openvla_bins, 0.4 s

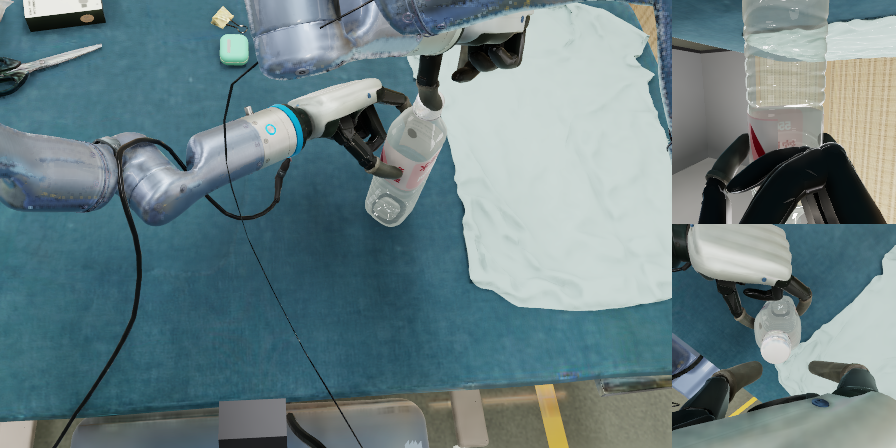R 117 -142 648, -12 50 86, 62 -64 46, 43, tips -4 94 122, -14 132 144, -27 84 109, -35 82 78, -49 87 64. L 79 -87 750, 91 41 3, 34 -80 50, 58, tips 26 82 128, 44 132 145, 49 71 97, 49 79 70, 61 81 55. Camera 722, 11 -49 -86

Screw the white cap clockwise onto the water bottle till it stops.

168 123 124 130 115 121 128 128 128 128 128 128 128 128 128 128 128 128 128 128 128 128 128 128 128 128 128 128 32 128 128 128 128 128 128 128 128 128 128 128 128 128 128 128
